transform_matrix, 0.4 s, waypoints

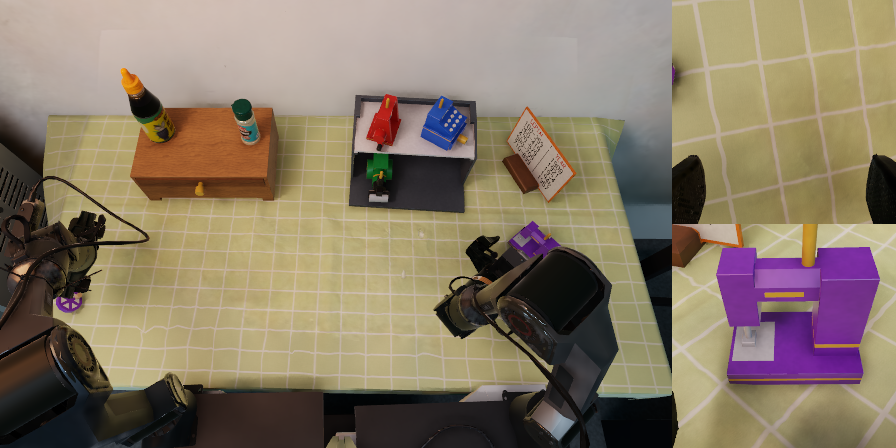R 277 -311 40, 57 -65 -50, -76 -65 -2, 98. L 253 479 104, 28 27 -92, 96 -18 24, 68. Camera -13 19 861, 40 2 -91, 2 -100 -1
right matrix: 0.313 -0.756 0.575 0.277 -0.393 -0.654 -0.646 -0.311 0.865 -0.024 -0.502 0.040; gripper: 0.098
left matrix: 0.101 0.955 0.279 0.253 0.944 -0.180 0.275 0.479 0.313 0.235 -0.920 0.104; gripper: 0.068

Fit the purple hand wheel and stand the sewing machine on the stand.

right matrix: 0.312 -0.756 0.575 0.277 -0.394 -0.654 -0.646 -0.310 0.865 -0.025 -0.502 0.040; gripper: 0.099
left matrix: -0.084 0.993 0.088 0.191 0.946 0.052 0.321 0.521 0.314 0.110 -0.943 0.085
